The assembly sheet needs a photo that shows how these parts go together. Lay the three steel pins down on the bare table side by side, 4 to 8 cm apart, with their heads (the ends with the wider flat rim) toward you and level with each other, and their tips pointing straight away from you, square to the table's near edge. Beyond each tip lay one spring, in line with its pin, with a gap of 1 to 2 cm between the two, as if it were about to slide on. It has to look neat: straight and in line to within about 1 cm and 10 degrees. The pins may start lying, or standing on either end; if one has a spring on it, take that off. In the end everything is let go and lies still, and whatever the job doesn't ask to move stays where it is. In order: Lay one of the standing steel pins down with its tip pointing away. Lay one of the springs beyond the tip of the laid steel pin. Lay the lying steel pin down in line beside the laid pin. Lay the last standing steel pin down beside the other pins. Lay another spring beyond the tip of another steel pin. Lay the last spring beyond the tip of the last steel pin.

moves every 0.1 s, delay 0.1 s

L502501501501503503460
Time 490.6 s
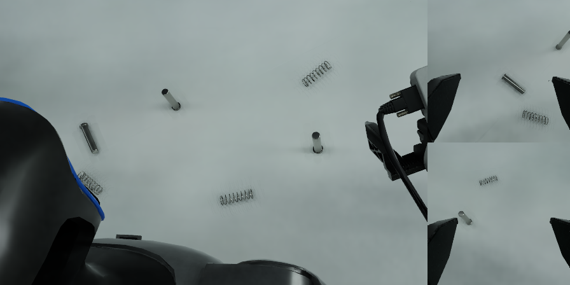C564 R524634311471561573595507531082e525626246 L389636324535561571590498457082e382633262

L505502501502507506460
L512505503504515515468
L517507504505522521487
L522509506507527526500
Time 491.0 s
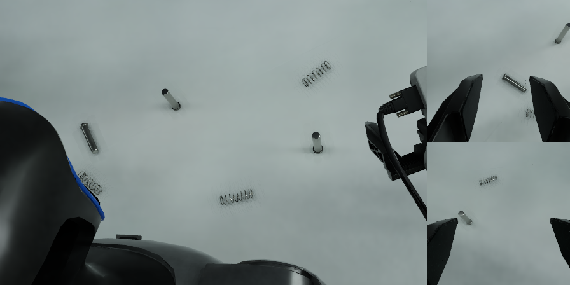C564 R524634311471561573595507531082e525626246 L392638325538563568582510444038e381633261

L522509507508529528500
L525510509509531530500e492489497
L527511509509532532500e490485500
L530512509509534532500
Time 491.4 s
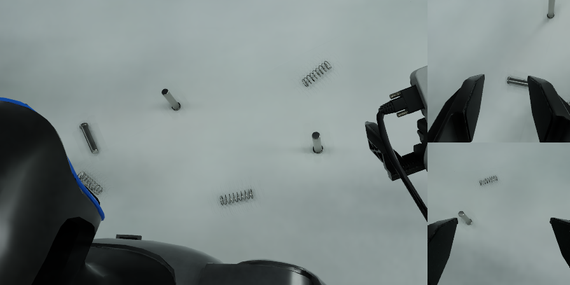C564 R524634311471561573595507531082e525626246 L402642327538571559544543421038e379629261

L531512509509534532500
L530512509509534532500
L529513509509533531500
L527513507508531528500
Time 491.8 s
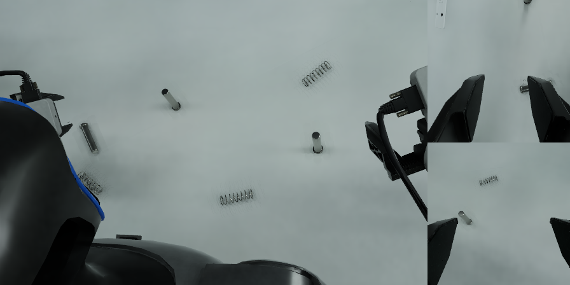C564 R524634311471561573595507531082e525626246 L411646329534578553497558418038e377624266

L524514507507528527500
L522513506506525525500
L520513506506524524500
L520515505505525525500
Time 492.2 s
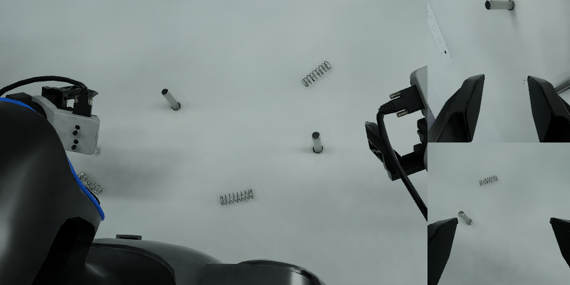C564 R524634311471561573595507531082e525626246 L420649332527581551455558432038e377620275

L520515505506527527500
L523516506507529530500
L524518506507531532500
L524518508508533534500
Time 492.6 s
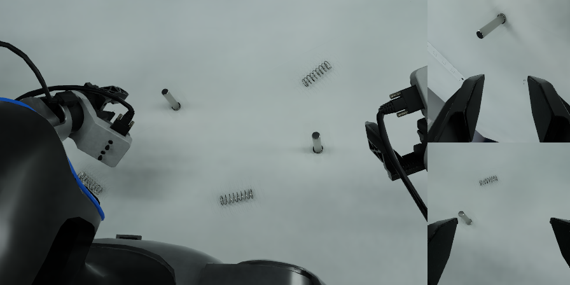C564 R524634311471561573595507531082e525626246 L429654334519584550419542460038e382621285

L522518508508533534500
L519516507507530531500
L516513507507527528500
L510508506506519521500
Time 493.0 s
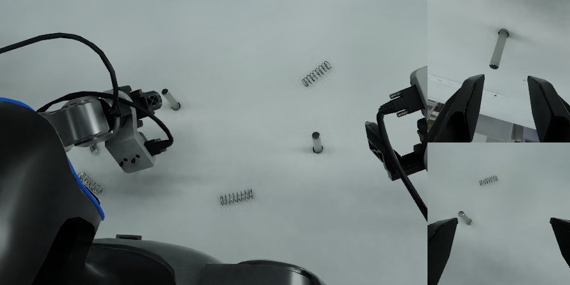C564 R524634311471561573595507531082e525626246 L437660335508584553401511497038e389623294

L506505505505513514500
L503500504503506507500
L503497504503503503500
L503495504
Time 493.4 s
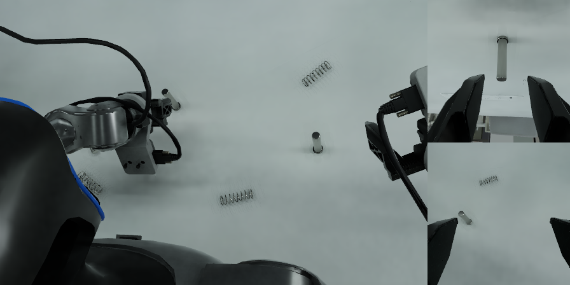C564 R524634311471561573595507531082e525626246 L438662336504584554400499509038e392623297

L502494505
L502494504
L502494504
L502495504
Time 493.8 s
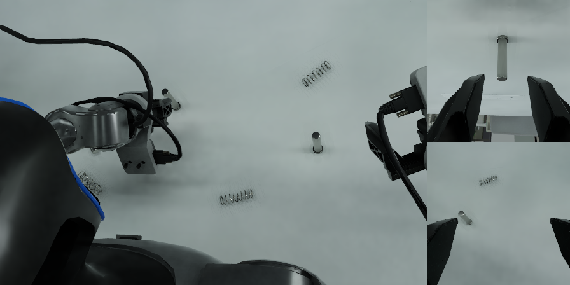C564 R524634311471561573595507531082e525626246 L438662336504583555400499509038e393623297

L502496503
L501497502
L500498501
hold
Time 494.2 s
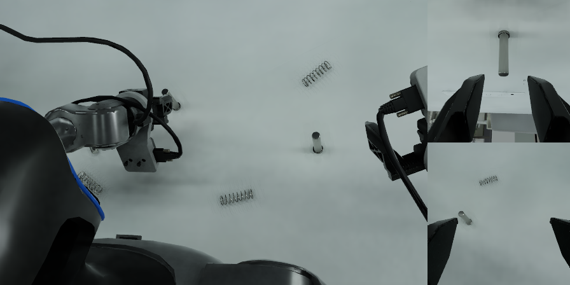C564 R524634311471561573595507531082e525626246 L438661337504583556400499509038e393623297

hold
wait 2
L501509507
L502519515
L501524518
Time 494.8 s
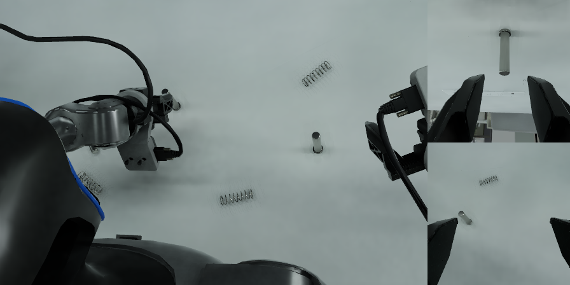C564 R524634311471561573595507531082e525626246 L439663339505582556400500509038e394623297

L499524516
L499518511
L500514508
L500507504500500500482
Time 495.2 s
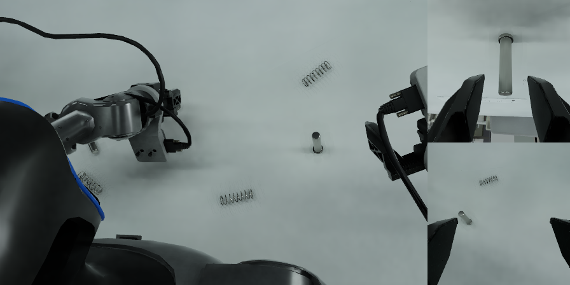C564 R524634311471561573595507531082e525626246 L439669343504583556400499509038e396625298

L500503501499500500482
L500501499499501500469
L500501498499500500478
L500501498499500500489
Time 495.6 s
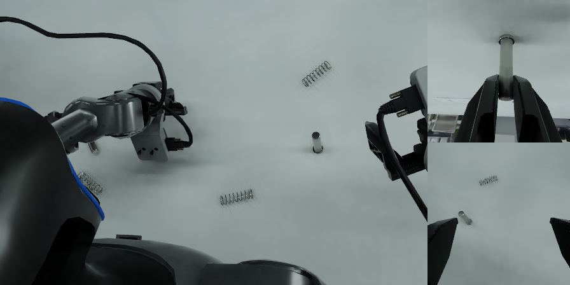C564 R524634311471561573595507531082e525626246 L439670344504582556400499509012e397625298

L500500499500500500489
L501495498499500500489
L500489497498500500490
L501489487490500499490
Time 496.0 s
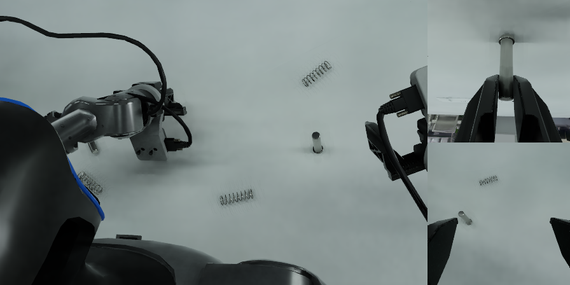C564 R524634311471561573595507531082e525626246 L439668343504583556400498509012e396625299

L503492477483501498490
L504497468477502497490
L504498463474502497490
L504500460472501497490
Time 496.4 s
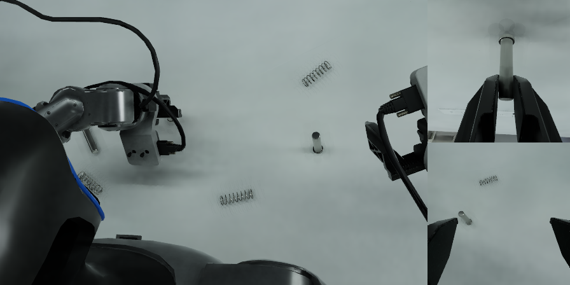C564 R524634311471561573595507531082e525626246 L439666335505593537401501510012e396622300

L505500458471501497490
L504503455470501497490e499489504
L505504452468502497490e499489505
L503512453467501498490
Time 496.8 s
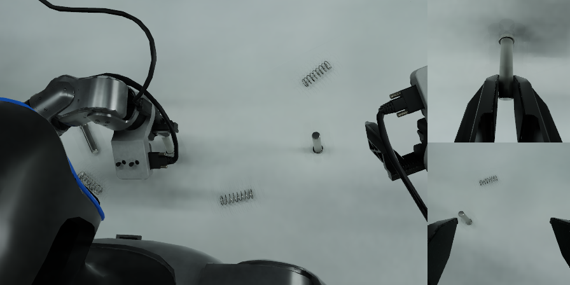C564 R524634311471561573595507531082e525626246 L440666319507600501401507510012e396620301

L504517454467501498490
L502518473479501498490
L501519487489500499490
L501518501496500499490e507499505
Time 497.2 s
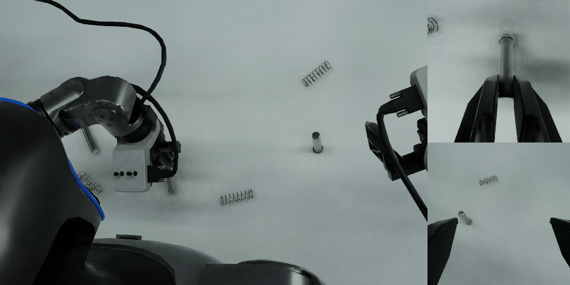C564 R524634311471561573595507531082e525626246 L441671311508597479401510509012e398620302

L502517507e510497507
L499517508
L499519505
L498516501
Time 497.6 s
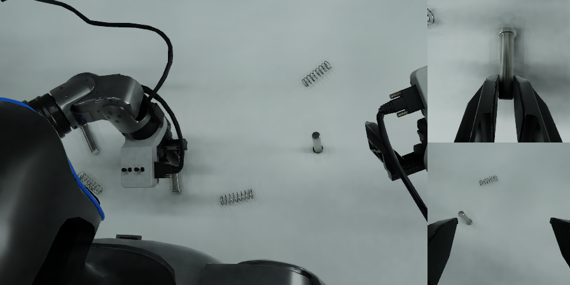C564 R524634311471561573595507531082e525626246 L442675314510597479401512509012e400620303

L497512499
L497509497
L497507497
L497506496
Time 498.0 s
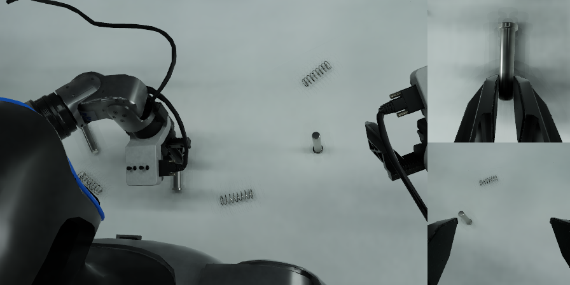C564 R524634311471561573595507531082e525626246 L443677315510597479401512509012e402621304

L496505496
L496505495
L497505496
L497505496
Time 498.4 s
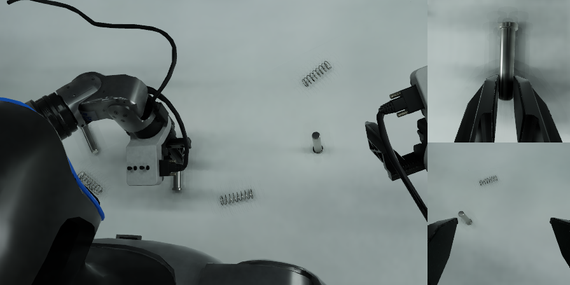C564 R524634311471561573595507531082e525626246 L442677315510597478401512509012e402621304

L497504497
L498503497
L498502498
L499501498
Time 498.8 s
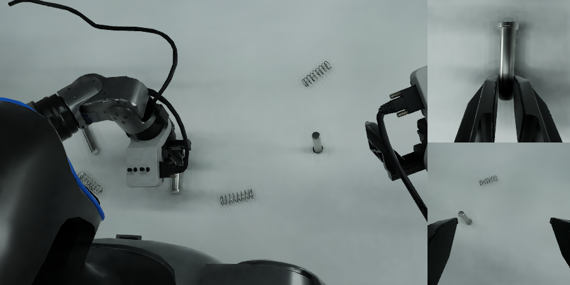C564 R524634311471561573595507531082e525626246 L442678314509597478401511509012e402621303

L499501498
hold
hold
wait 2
R493504499496494499460 L500502501
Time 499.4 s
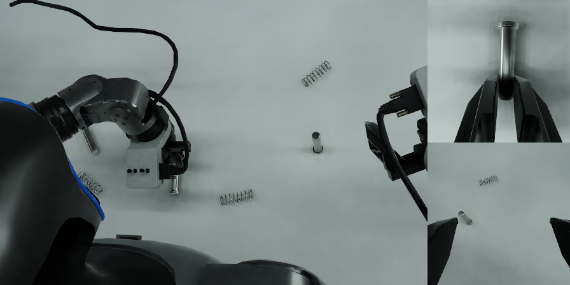C564 R524634311471561573595507531082e526625246 L442678314508597477401511509012e402621303

R486509497493488498460 L501504502
R470518494487477496468 L501503503500500500526
R457526492482470495488 L501501503500500501526
R453528491482468493500 L500500502500500501521
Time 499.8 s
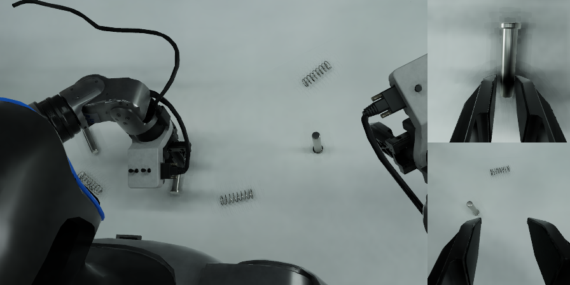C564 R516639310461572557586508550037e528622248 L444679314510597477401513510032e403622304

R455527490483470493500 L496500502500499502505
R461525490486474493500 L495493502
R465522491488476492500 L495487502
R468521491489479492500 L484478506502492502500
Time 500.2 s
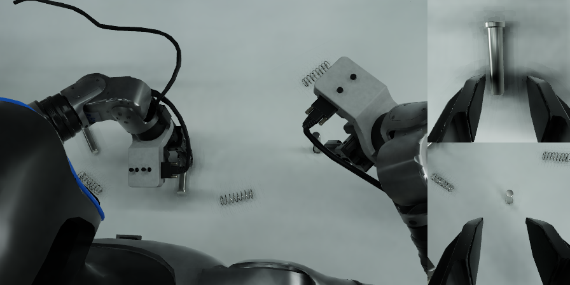C564 R502647308453583529566511574037e531617257 L440678314505597477401508509036e401620303

R471520491490480492500 L476471511505487501500
R473519490490482492500 L457473518507480502500
R476519490491482492500 L451477521509478502500
R477518491492483491500 L444484523509476503500
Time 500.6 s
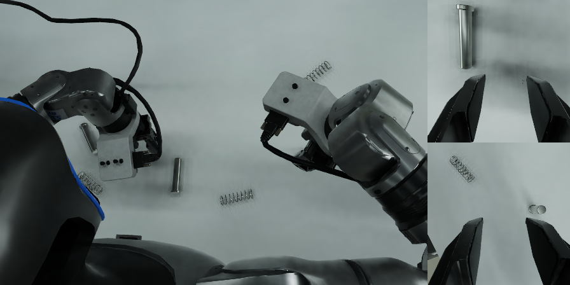C564 R492652306456589510548514586037e530615267 L425671319503599485401501489036e391615299

R477519492493483491500 L443489524509476503500
R476519493494482490500 L446495524509478503500
R476519493494482489500e481496536 L449500523509479503500
R476520494494481487500e476496539 L464503517507485502500
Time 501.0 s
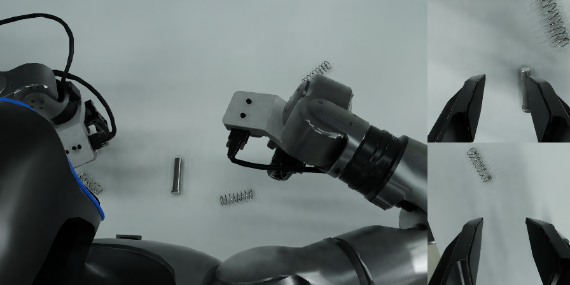C564 R483657305465594496529515594037e525615279 L405670326501600493407498463036e384610294

R475521491493479487500 L476503514506489502500
R473523490494477485500 L489501509504495501500
R473523493496476484500 L495498507503497500500
R474521495498476484500 L498497506503498499500
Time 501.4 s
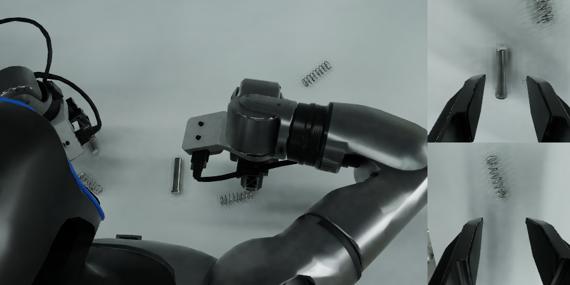C564 R472664302483597482504519598037e513614292 L400671328499600496411497455036e383610292

R479519496499478484500 L500496505503498499500
R486513499500483488500 L500496505
R491508501501489492500 L500496505
R497503503501495496500 L501497504
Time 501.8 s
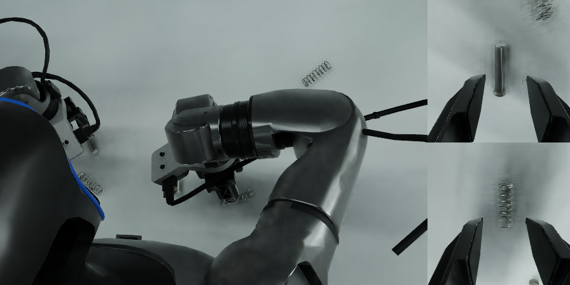C564 R466670301502597477486523596037e501614300 L400671328499600498411498454036e383610292

R497500503501497499500 L500498503
R498498504 L500499502
R497497504
R497497504
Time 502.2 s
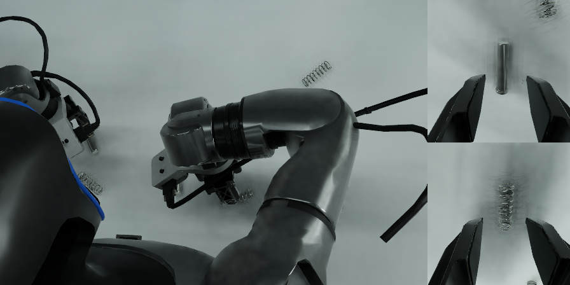C564 R466671301503597477484523596037e499614300 L400671329500600499411499454036e383610292

R497497504
R497497503
R498498502
hold
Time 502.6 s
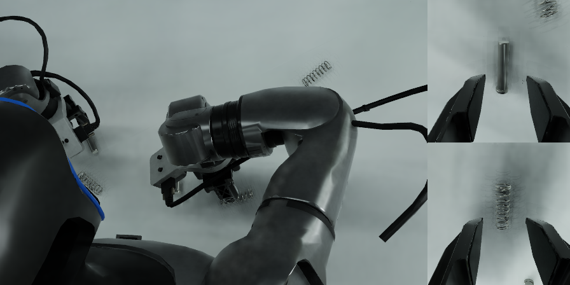C564 R465670301504598478484522596037e499614301 L400671329500600499411499454036e383610292

hold
hold
R500508498501501500500 L501508501500501500500
R500517496501502500500 L501517502500502500500
R501521495 L501522501
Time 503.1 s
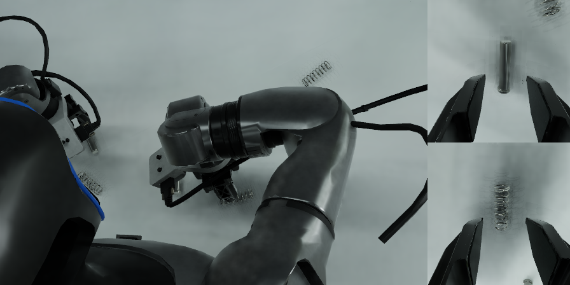C564 R465672301503598479484521596037e499615300 L401672330500600500411501454036e383611293

R502520496 L499522498
R502515497 L498517497
R502512496 L499513497
R502507497499500500486 L499508496498501501484
